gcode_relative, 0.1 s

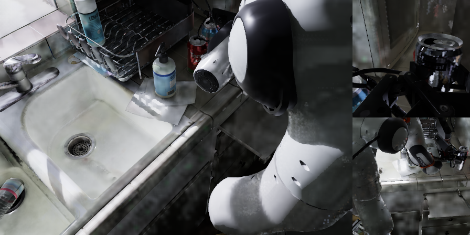R 599 -185 137, 73 -65 -18, -67 -75 -1, 57. Camera -151 209 711, 62 -12 -78, -22 -97 -3

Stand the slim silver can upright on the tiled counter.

G91 G1 X5.3 Y-3.1 Z-4.4 A-0.5 B0.2 C0.2 S55.9
